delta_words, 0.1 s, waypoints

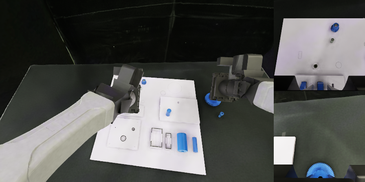R 302 506 306, 8 79 61, 99 -1 -13, 30. L -46 499 260, 7 82 57, 99 0 -12, 29. Camera 533, -3 82 56, 100 4 0

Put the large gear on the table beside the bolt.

R away 1 ccw 1 close 30 L right 2 up 1 near 1 tipaway 0 open 1
